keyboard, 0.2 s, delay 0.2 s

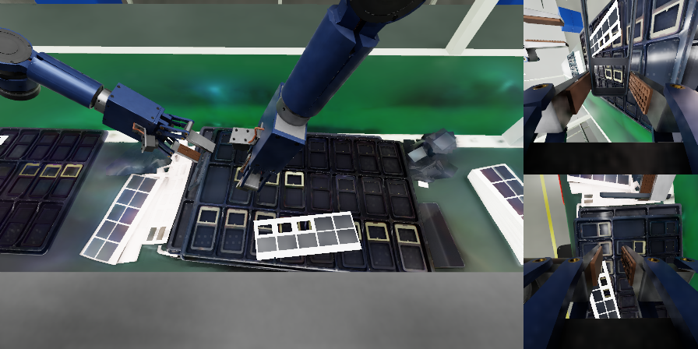R -30 369 236, -36 93 10, 16 -4 99, 25. L -124 402 318, 79 60 -12, -59 80 13, 48. Base. Head 0 57. Camera 570, -1 84 55, 100 1 0

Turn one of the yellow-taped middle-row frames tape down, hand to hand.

R> d7 f8 s2 k1 q1 l5 L> d1 f10 w2 i1 q1 j6 x6
